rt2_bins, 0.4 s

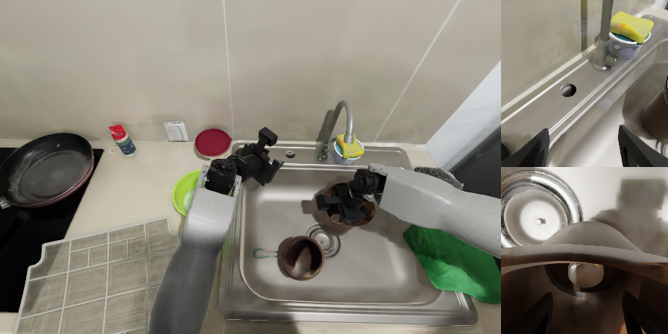R 509 -238 -27, 6 7 -100, 99 9 7, 56. L 595 -12 144, 61 -65 -46, -73 -68 0, 55. Base. Head 0 54. Camera 160 60 712, 58 -1 -81, 0 -100 1

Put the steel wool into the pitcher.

0 122 131 184 127 129 129 97 128 128 128 128 128 128 98 128 128 128 128 128
